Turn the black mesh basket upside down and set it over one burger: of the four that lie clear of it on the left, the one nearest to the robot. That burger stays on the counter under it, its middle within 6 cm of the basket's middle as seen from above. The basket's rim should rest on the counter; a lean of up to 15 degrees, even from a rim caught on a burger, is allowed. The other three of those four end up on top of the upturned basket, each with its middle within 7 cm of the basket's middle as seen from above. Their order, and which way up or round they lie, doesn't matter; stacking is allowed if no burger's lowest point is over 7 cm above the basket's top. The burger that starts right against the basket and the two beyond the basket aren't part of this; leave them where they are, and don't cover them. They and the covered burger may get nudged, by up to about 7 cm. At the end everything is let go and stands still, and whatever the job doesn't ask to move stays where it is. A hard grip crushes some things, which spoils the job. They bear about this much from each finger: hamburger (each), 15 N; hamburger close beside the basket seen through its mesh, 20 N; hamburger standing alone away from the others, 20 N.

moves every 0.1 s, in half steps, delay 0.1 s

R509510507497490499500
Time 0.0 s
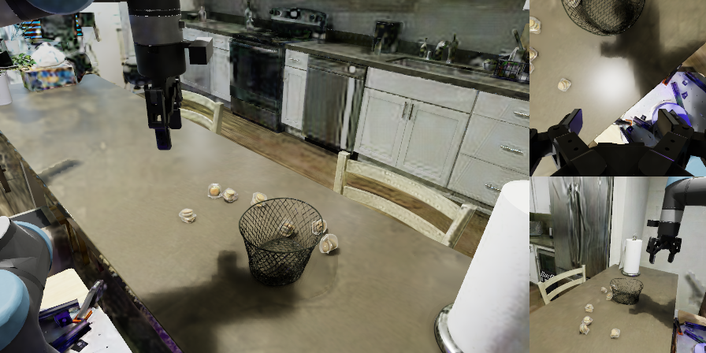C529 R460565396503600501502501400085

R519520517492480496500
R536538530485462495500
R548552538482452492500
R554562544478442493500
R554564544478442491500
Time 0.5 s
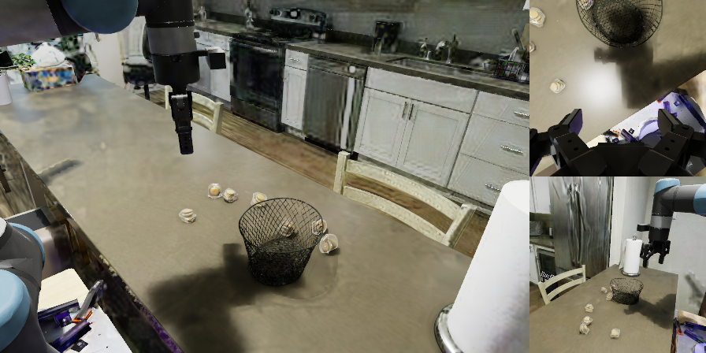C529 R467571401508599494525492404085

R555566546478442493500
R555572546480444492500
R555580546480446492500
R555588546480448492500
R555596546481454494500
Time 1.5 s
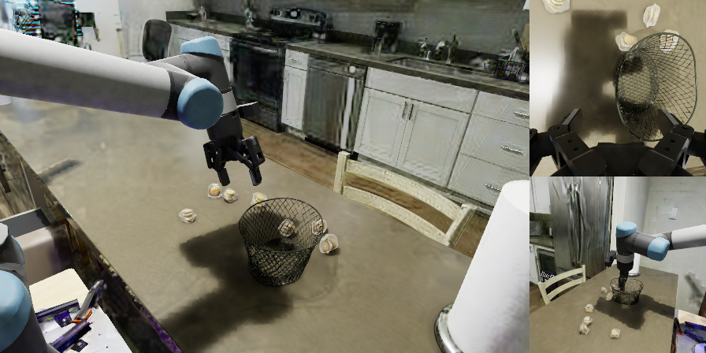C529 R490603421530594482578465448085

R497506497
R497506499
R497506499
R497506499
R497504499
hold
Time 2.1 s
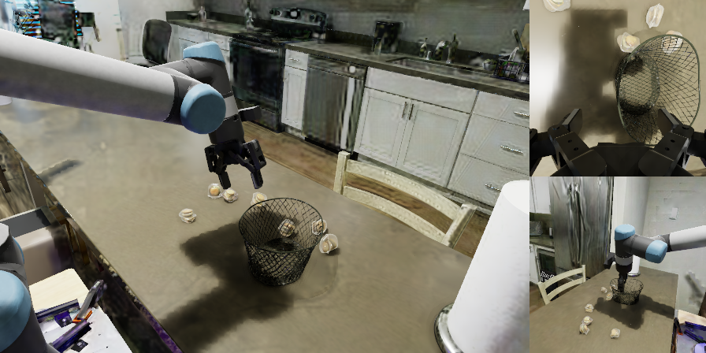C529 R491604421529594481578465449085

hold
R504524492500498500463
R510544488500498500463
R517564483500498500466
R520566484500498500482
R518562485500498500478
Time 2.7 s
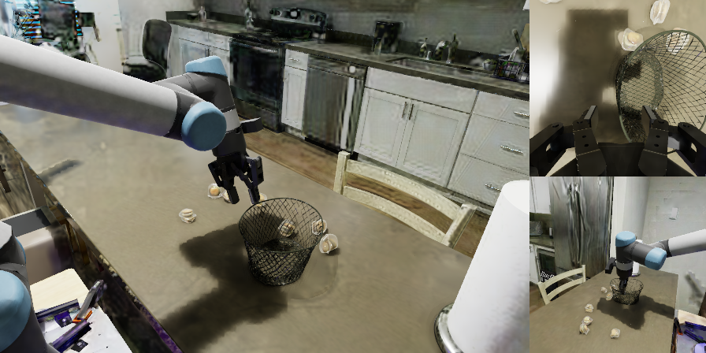C529 R492612419530594481579465450049

R515552488500500500480
R510530492500500500460
R505512496503500501470
R502500499503500501474
R500500500500502500490
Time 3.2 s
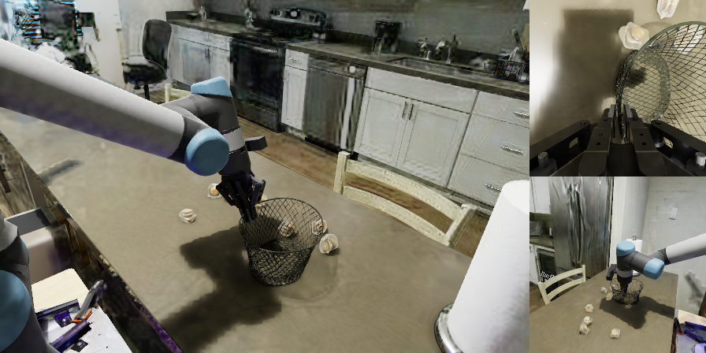C529 R495620417530594482580465450007

hold
hold
hold
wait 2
R500472500
R500446500
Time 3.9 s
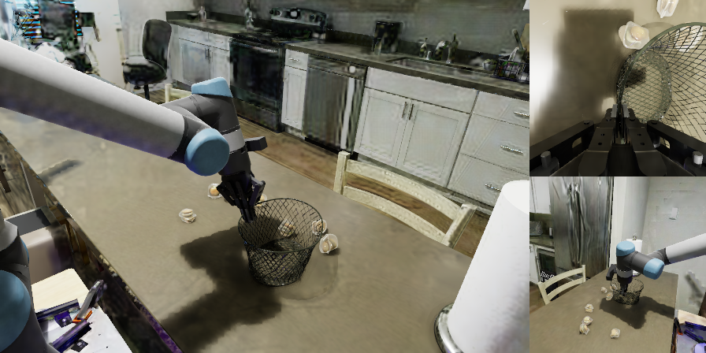C529 R495620417530594481579465450004

R490400508510500509496
R479376514518500519496
R461374522530502536496
R452392526535502545496
R447414530543504555496
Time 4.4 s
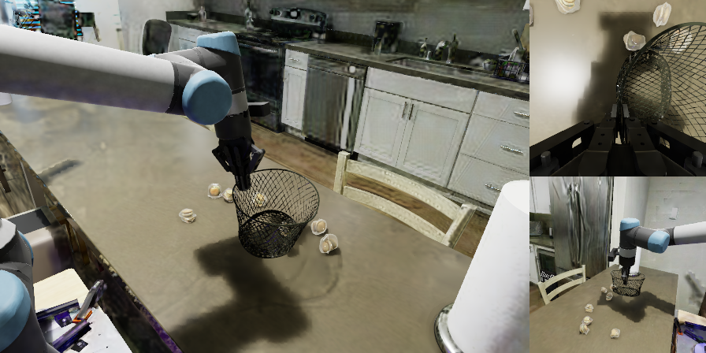C529 R490599420514599492583484447004

R447422530544504557496
R448440527547504560496
R449448525548504562496
R452468521551504565496
R454478521551504565496
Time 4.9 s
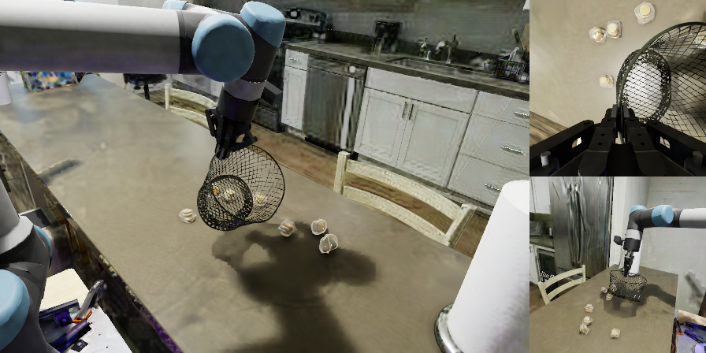C529 R477584426468591528575542449004

R454494519551504565496
R454500519549504565496
R454504519549504565496
R452500519550504567496
R450512520551504565496
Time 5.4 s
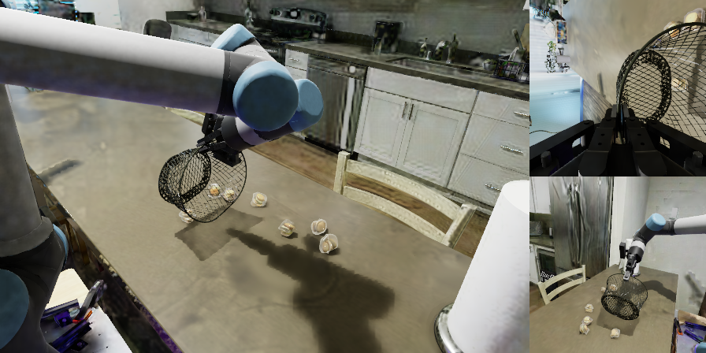C529 R466582430433546558538589474004

R448526521548504563496
R448544521545504560496
R446550521542504557496
R455546518533502544496
R465536515524502532496
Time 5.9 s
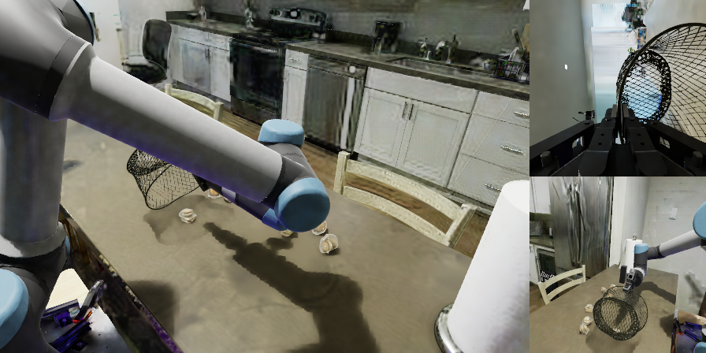C529 R455589435426488567492599509004

R484518508512500515496
R491508503505500507496
hold
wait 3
R496516501
R494530502504500499496
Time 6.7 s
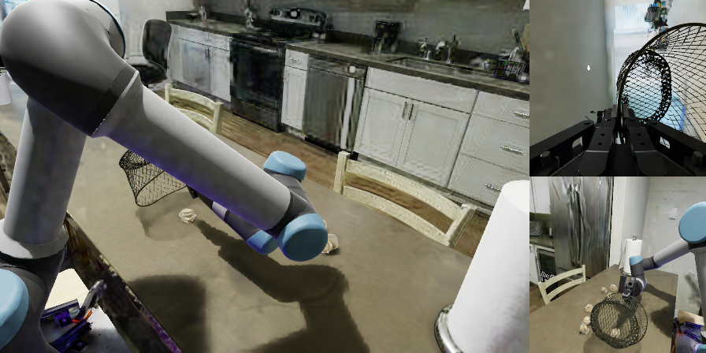C529 R452592436429476566482597516004

R495542504
R495542504
R496542501
R498540501
R513538489498500501496
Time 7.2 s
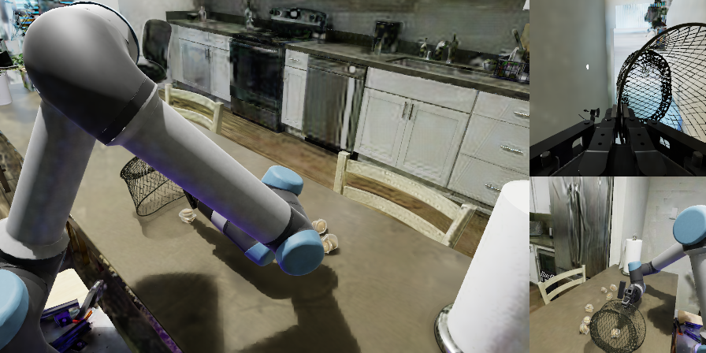C529 R451601437428476565483597518004

R525534476494498502496
R533536469494498500496
R532538470494500496495
R531544474495500493494
R531546474493500492492
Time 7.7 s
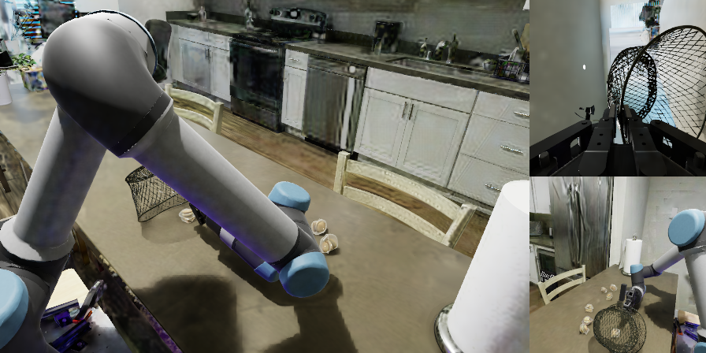C529 R456609432428478566484598514009

R527538480490500489525
R523528481486502484523
R515520488484502480540
R510518492482500479539
R499518503479500476540
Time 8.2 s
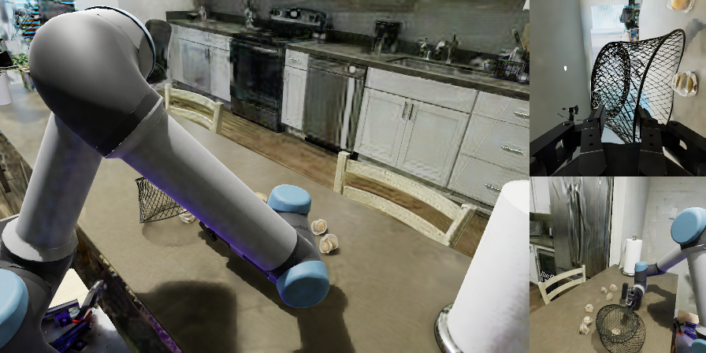C529 R461616428426493567494600505041

R494520506476500475538
R495530504477500472525
R503540497478500474513
R509540490479500476500
R514532486477500476500
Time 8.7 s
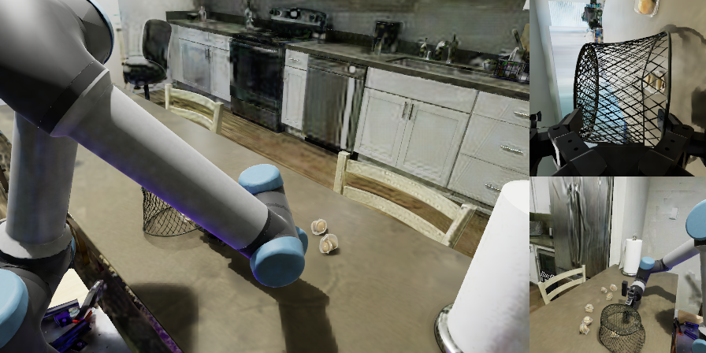C529 R461622428427519566514598487085

R514522485477500476500
R514516486478500474500
R514510485479500476500
R517508483479500476500
R525494474476500475500
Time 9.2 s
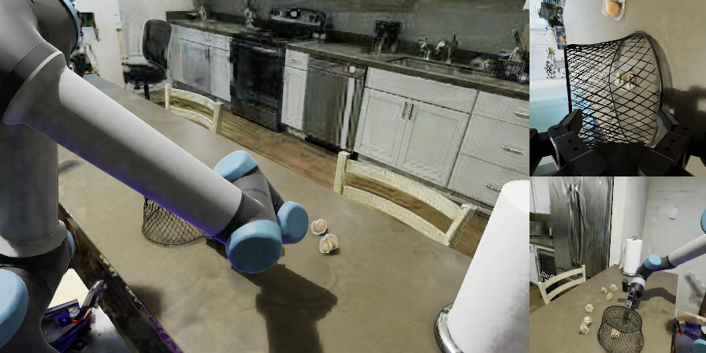C529 R464627425433542561531591472085

R533482469475500471500
R538462465475500471500
R540452464475500471500
R531450474479500478500
R523456481483500483500
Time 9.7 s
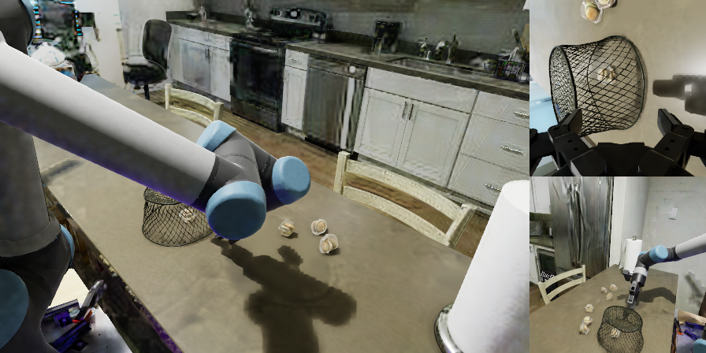C529 R471621418445567550550574455085

R512474492492500490500
R507486495498500494500
hold
hold
hold
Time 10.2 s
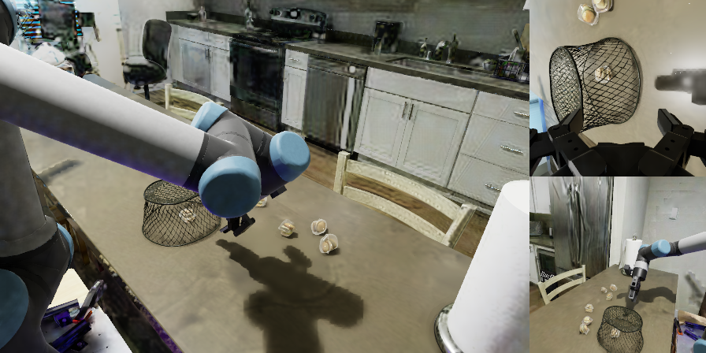C529 R473617416449573546554569451085

hold
R513500519494500494472
R522502539489498487472
R541506572478496474474
R551510590473494467490
R561510604467494461500
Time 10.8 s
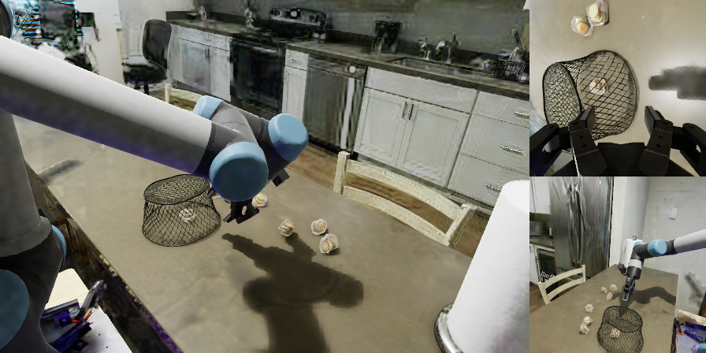C529 R478617425457581539561558447057

R559512604467494461500
R559514606466496459500
R560518608467496461500
R562522607470496464500
R561526610471494468500
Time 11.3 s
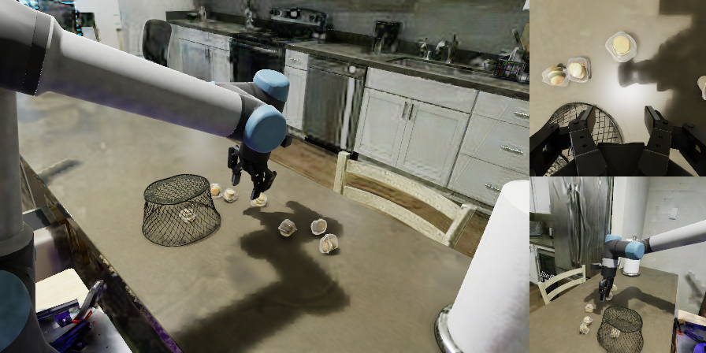C529 R492620448484598514576521439056

R549524589479496476500
R538520569483496483500
R518512534492498490500
R508508516
R499504503
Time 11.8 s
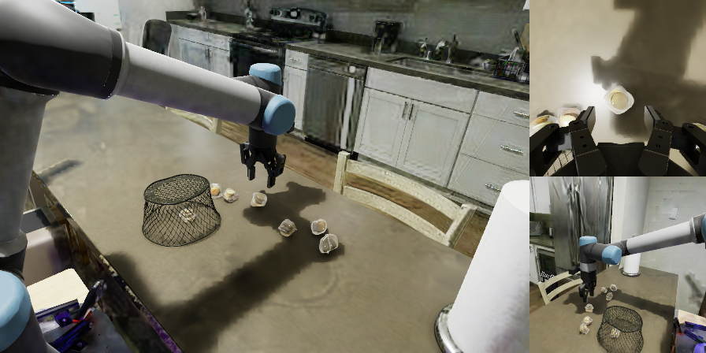C529 R501623464500600500580500440056

R498504501
R498504501
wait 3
R499518498
R497534499
R497550497
R497556497
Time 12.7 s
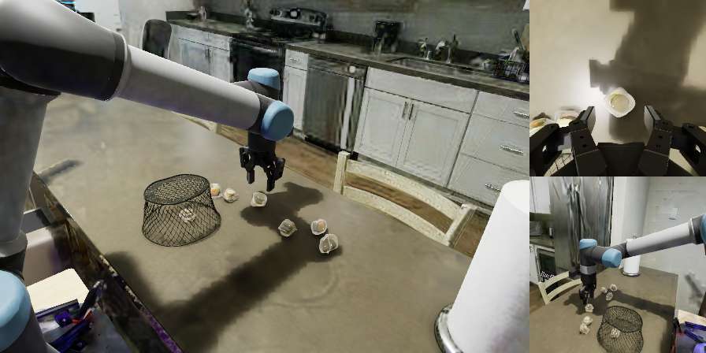C529 R500627464501600500580500440056

R499552496
R499546498
R499526498501498502483
R499514498501498502483
R499504498501498502486
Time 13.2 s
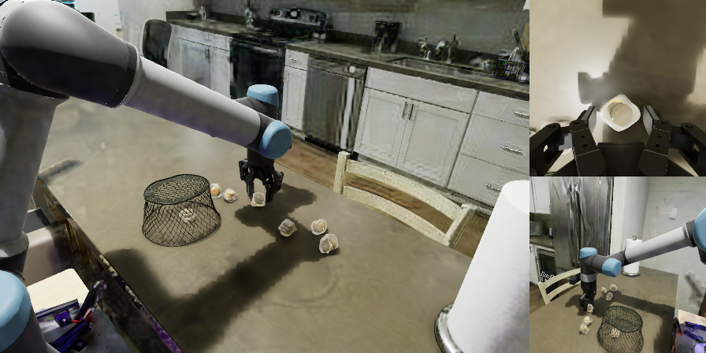C529 R500636464500600501580500440047

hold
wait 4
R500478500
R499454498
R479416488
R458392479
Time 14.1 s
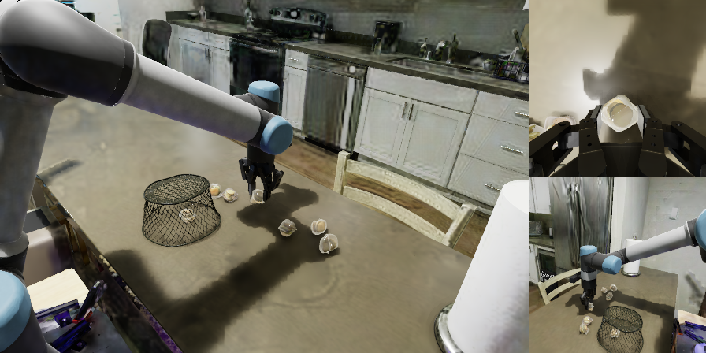C529 R500634464499600500581501441040

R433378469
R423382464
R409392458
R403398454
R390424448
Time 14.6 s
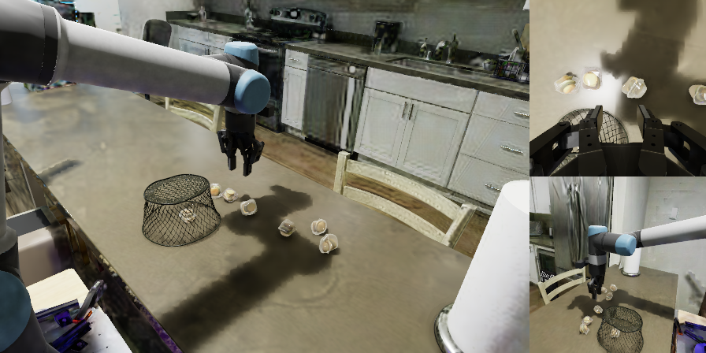C529 R484609455499600500580501441040

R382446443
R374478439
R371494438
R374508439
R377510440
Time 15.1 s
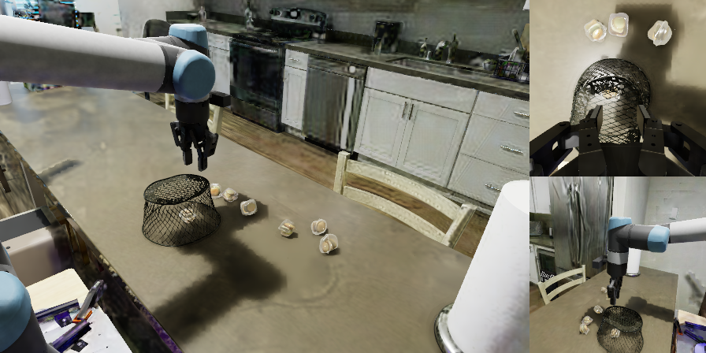C529 R457601442499600500580501441040

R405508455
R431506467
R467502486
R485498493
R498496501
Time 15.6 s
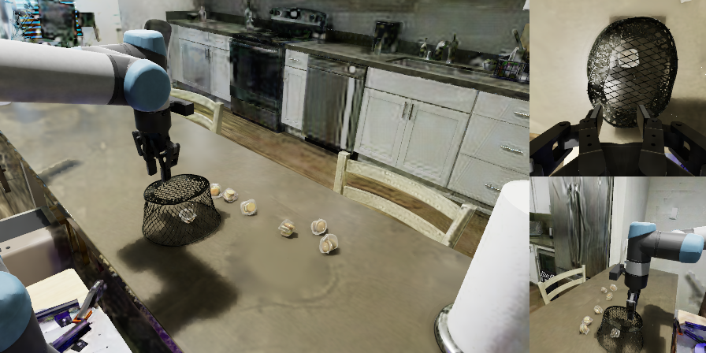C529 R441604434499600500580501441040

R498496501
R498496501
R498496501
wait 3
R524494508499500498522
R549490518499498498522
R593484535500496500519
R622480545500496500507
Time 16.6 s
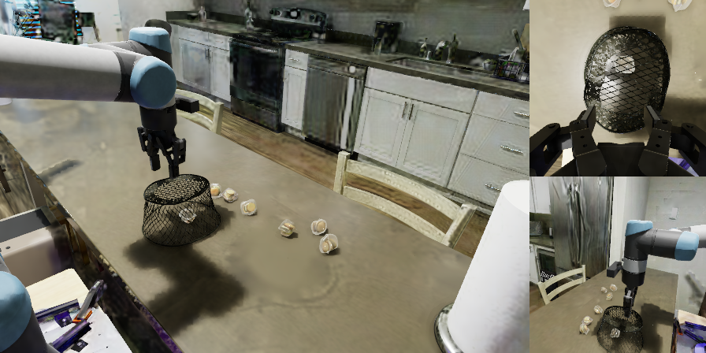C529 R446602436500600500581500441059

R644490552500494500500
R644502552498494501500
R632546548498494501500
R622576543
R605608537500496500500
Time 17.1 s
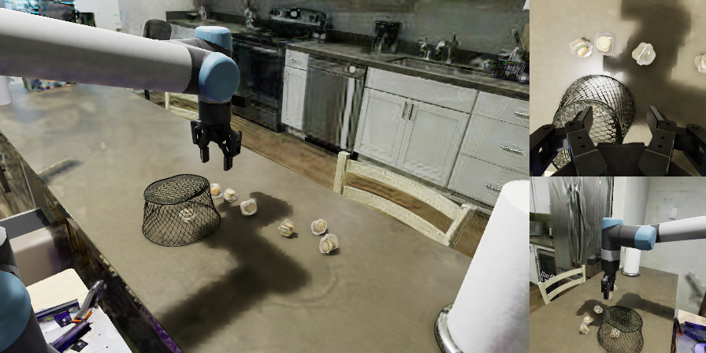C529 R475604447500600500583500445062

R599612533
R573596525
R555572518
R529536509
R516514503
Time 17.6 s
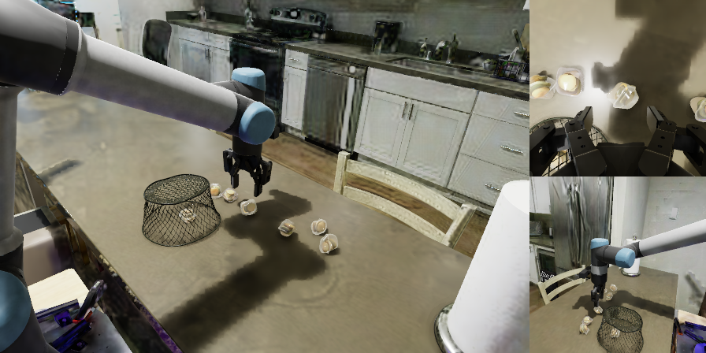C529 R491624453500600500584500446062

R506500500
R506500500
R506500500
R504500499
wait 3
R500516500499498498500
R500534500
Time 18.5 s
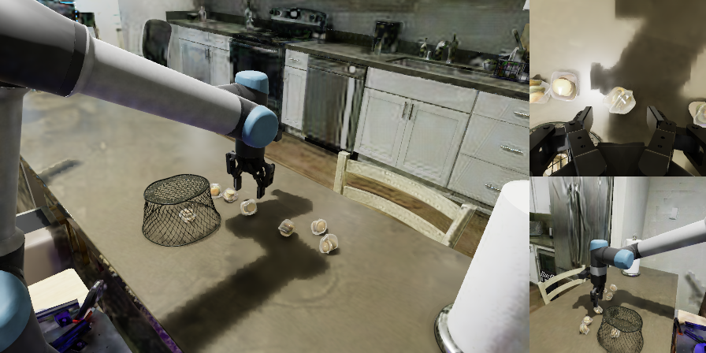C529 R493626453500600500584500446062

R497550499
R496556499
R496552499
R496548499
R495530498501500502482
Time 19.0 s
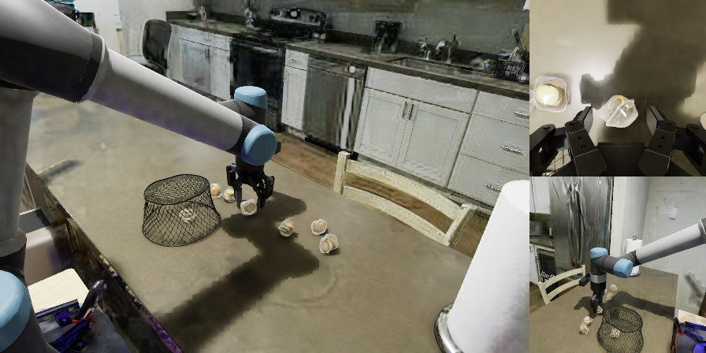C529 R493636453501600500585499447062

R495516498501500502482
R495504498501500502484
R496502499
R496502499
R496502499
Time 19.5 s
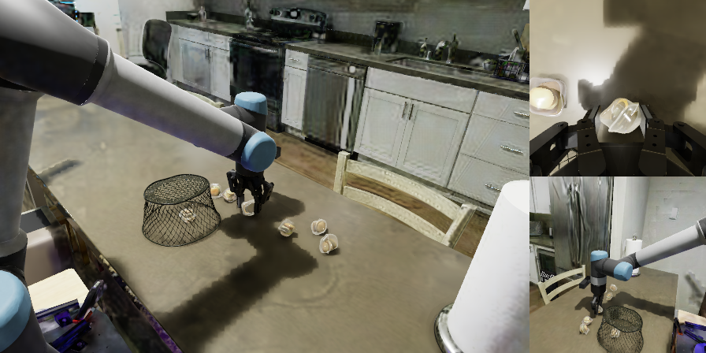C529 R493638453500600500585500447044

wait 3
R497476499
R497450499
R498430501
R501428502
R501452504
R503474503
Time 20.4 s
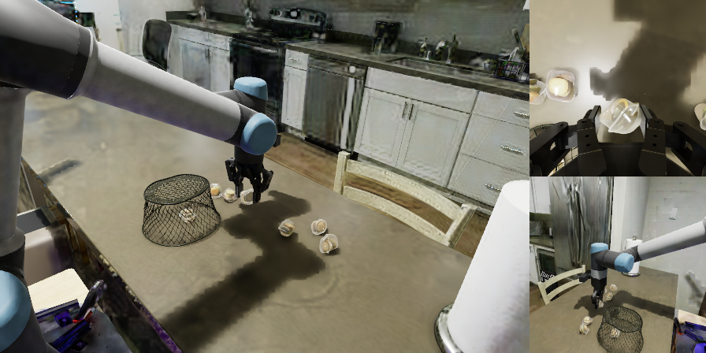C529 R492629453499600500585501447044

R503492503
R503492503
R503494503
R503494503
R503496501
R503496501
hold
